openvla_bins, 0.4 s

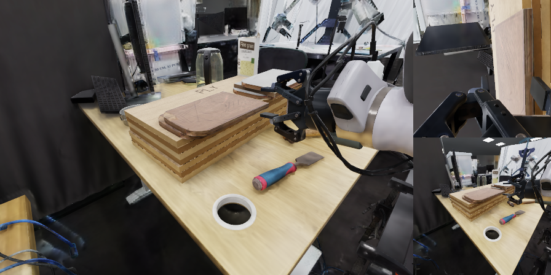R 135 -80 451, -54 -25 80, 7 94 34, 54. Camera 357, -4 -86 -50

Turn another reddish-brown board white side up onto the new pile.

116 144 138 155 108 123 156
